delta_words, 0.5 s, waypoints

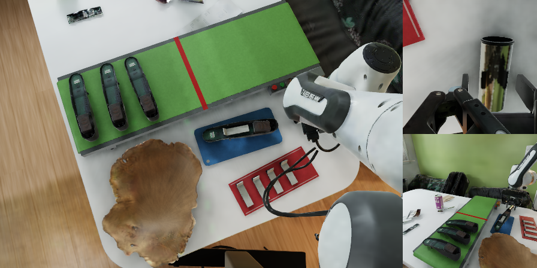R 331 836 262, 1 100 -1, -14 1 99, 62. Camera 854, 1 97 24, 100 -1 0

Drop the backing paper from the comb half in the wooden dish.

R left 42 up 96 near 10 tipaway 0 open 1
